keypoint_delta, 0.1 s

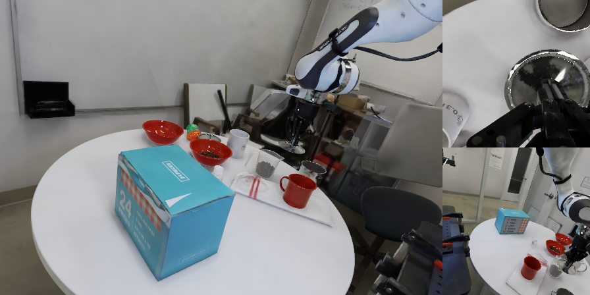R 344 317 872, 0 100 2, 43 2 -90, 2. Camera 464, 10 41 91, 97 -23 0

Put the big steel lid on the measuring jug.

R461501498504500490496499497
